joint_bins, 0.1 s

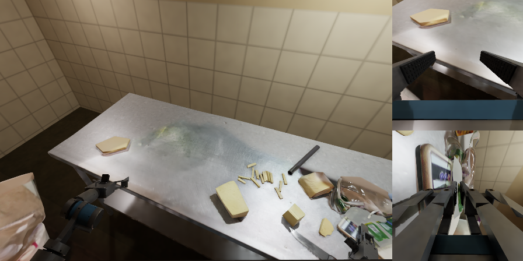R joints 76 -60 -106 -85 -57 52 18, 333 -669 52, 67 -65 -35, 25 -24 94, 6. L joints -80 -90 104 -100 17 45 -19, 570 392 61, 73 0 -68, -1 -100 -2, 93. Torso joints 311. Base. Camera 51 1 863, 73 0 -68, 0 -100 -1

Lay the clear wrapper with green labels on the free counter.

128 128 128 127 128 128 128 0 128 128 128 128 128 128 128 253 128 128 128 128
